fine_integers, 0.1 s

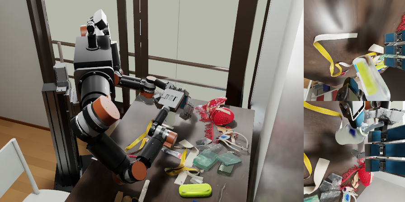R 397 -74 211, 19 32 -93, -91 -29 -28, 14, tips -98 -68 134, -93 -102 130, -59 -104 114, -35 -121 111. L 409 -14 135, -53 -53 -67, 84 -41 -35, 92, tips -103 50 143, -127 159 144, -98 174 142, -68 188 140. Camera 68 -1616 1316, 12 82 -56, 99 -14 0
39685,-7434,21116,-22587,15876,485,1350,-9781,-6848,13387,-9301,-10202,12990,-5926,-10411,11425,-3485,-12079,11144,40942,-1418,13500,22247,16338,-12233,9154,-10287,5043,14284,-12710,15930,14382,-9767,17365,14235,-6830,18766,13960

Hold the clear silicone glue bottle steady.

39693,-7445,21099,-22595,15887,497,1220,-9840,-6798,13421,-9328,-10241,13013,-5941,-10437,11451,-3477,-12063,11126,39588,-3729,12955,22280,16215,-12406,8844,-10270,5061,14277,-12680,15883,14385,-9752,17341,14237,-6747,18616,13959
